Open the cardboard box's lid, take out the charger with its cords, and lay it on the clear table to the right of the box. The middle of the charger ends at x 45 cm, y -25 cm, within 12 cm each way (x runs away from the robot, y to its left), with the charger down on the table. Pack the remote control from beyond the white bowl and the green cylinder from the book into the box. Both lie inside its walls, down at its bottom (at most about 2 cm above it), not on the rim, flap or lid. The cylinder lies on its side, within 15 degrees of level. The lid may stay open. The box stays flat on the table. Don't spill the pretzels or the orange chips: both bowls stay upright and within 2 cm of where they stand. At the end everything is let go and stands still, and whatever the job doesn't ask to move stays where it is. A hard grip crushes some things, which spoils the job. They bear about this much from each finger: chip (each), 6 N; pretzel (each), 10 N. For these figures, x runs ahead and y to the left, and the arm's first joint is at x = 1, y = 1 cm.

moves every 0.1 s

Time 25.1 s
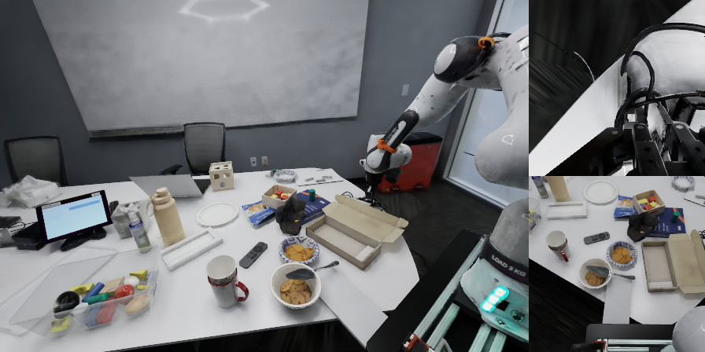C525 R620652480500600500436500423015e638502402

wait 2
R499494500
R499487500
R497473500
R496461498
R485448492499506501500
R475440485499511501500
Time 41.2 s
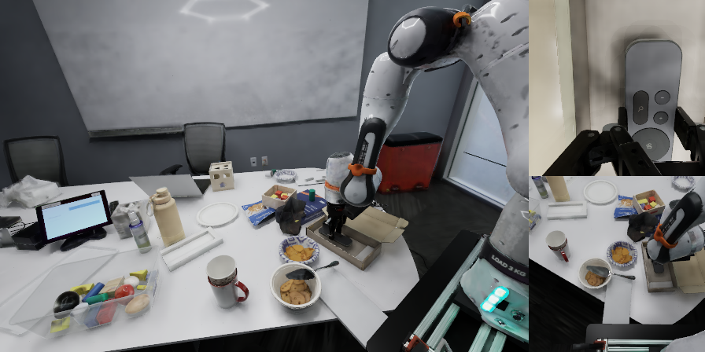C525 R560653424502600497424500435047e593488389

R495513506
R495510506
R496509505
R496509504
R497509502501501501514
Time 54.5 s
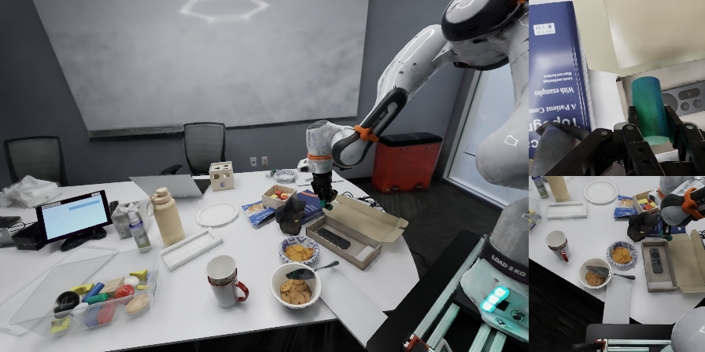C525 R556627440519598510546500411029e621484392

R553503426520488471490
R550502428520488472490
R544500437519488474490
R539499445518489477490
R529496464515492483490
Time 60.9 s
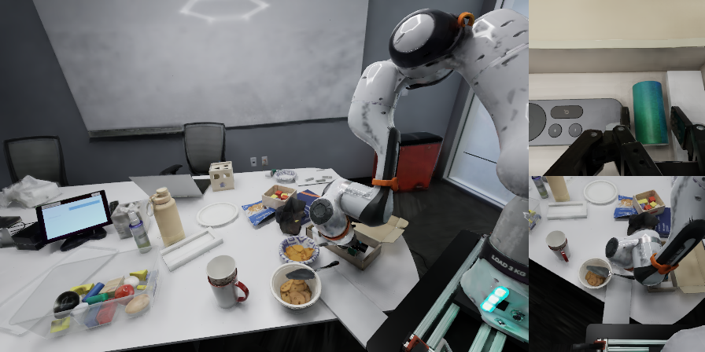C525 R574651408550576541563500422043e592493392

R501485499
R499470499
R498456499
R492441495
R489430491
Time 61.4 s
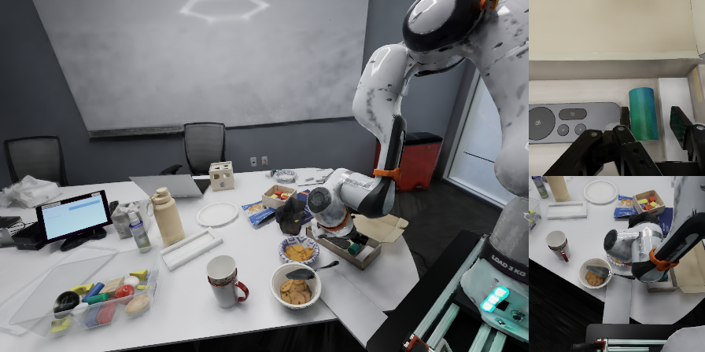C525 R573641406551577538562498421043e595485386

R485425487
R483424485502497500500
R487437489503497500540
R492451493503497499540e506465444
R499471497502498499540
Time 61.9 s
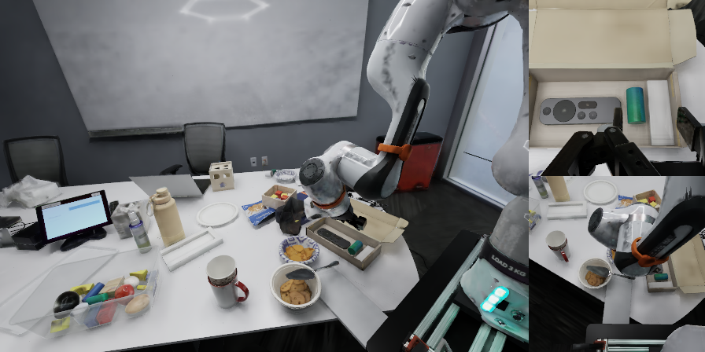C525 R566620401550577540563499422054e599469368

R501485500501499499535
R500494500501499500525
R499498500500499500516
R498499499500500500507
R498499500
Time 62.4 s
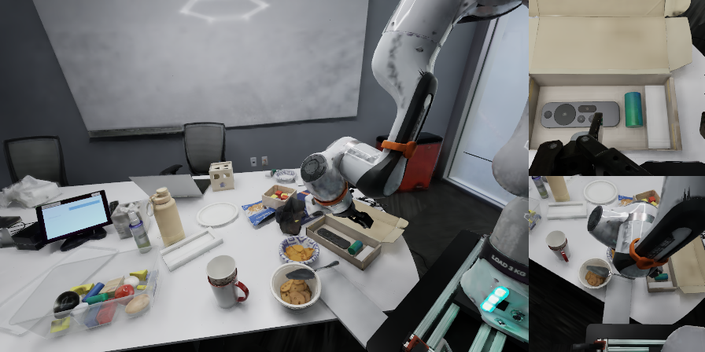C525 R567616401551576540563499423088e599466363

R497499501
R497499501
R497499501
R497499501
R497499501
R498499501
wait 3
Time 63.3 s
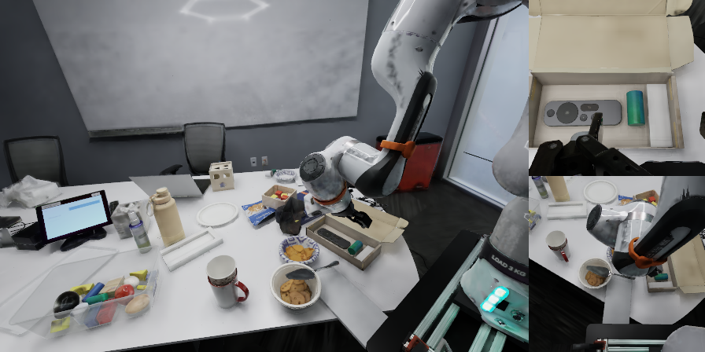C525 R566616401550576541563500423088e599466363

hold
hold
hold
hold
hold
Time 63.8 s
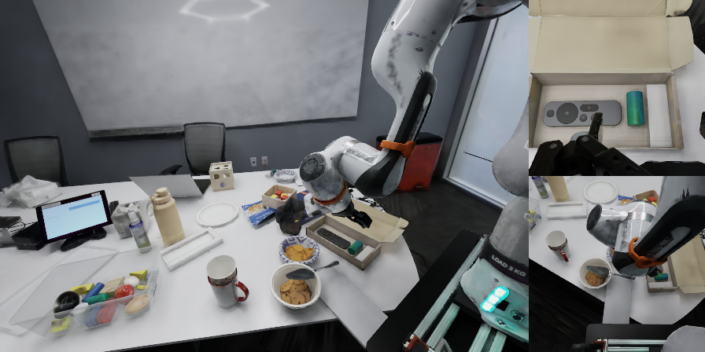C525 R567616401550576541563500423088e599466363

hold
hold
hold
hold
hold
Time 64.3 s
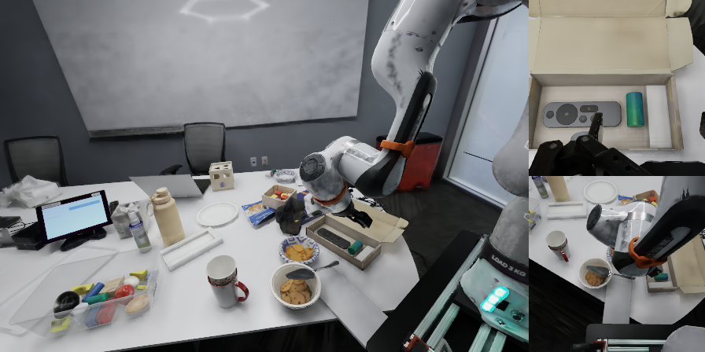C525 R567616402551576541563499422088e599466363

done
